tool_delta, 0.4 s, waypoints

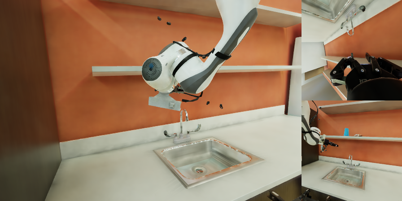R 117 58 756, 34 27 90, -92 -14 38, 49. Camera 434, -1 13 99, 100 5 0

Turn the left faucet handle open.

R647568595536556506499
